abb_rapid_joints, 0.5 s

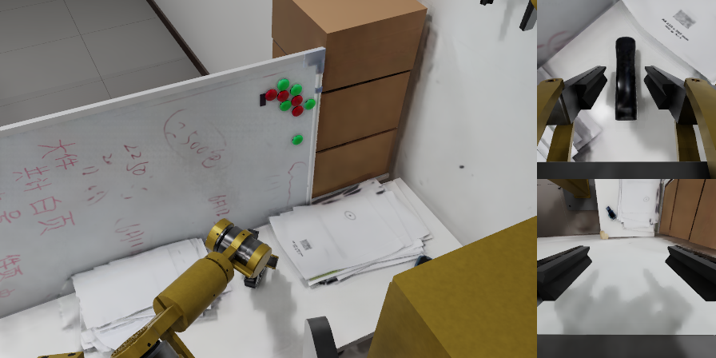R joints -144 -93 -2 -21 78 -124 82, 485 -435 622, 0 -1 -100, 100 -1 0, 91. L joints 43 98 -31 -37 -28 47 -17, 562 43 43, 37 -34 -86, -69 -72 -1, 50. Camera -130 330 1084, 64 -29 -71, -42 -91 0
T_ROB_R: MoveAbsJ [-144.1,-93.1,-2.4,-20.9,77.7,-124.3,82.4], vmax, fine, tool0;
T_ROB_R: g_MoveTo 90.8;
T_ROB_L: MoveAbsJ [42.8,97.9,-30.5,-37.1,-27.6,46.5,-16.6], vmax, fine, tool0;
T_ROB_L: g_MoveTo 50.3;

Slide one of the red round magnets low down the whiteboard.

T_ROB_R: MoveAbsJ [-144.2,-93.8,-2.8,-22.3,77.7,-124.3,81.7], vmax, fine, tool0;
T_ROB_L: MoveAbsJ [47.0,89.3,-27.0,-71.7,-10.5,66.8,-21.0], vmax, fine, tool0;
T_ROB_L: g_MoveTo 34.6;
